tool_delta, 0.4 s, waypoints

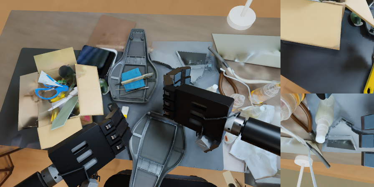R 141 525 154, 58 59 56, 60 15 -79, 70, tips -110 -57 137, -128 -135 137, -102 -153 137, -78 -173 129. L -186 560 23, -51 83 23, 35 -5 94, 114, tips -113 44 143, -159 172 128, -135 195 128, -108 213 120. Camera 613, -8 95 32, 100 8 0

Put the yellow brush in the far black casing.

R499501502500500500499t501500500i500499500m500500500r500500500 L497498515500500501499t500500500i500500500m500500500r500500500
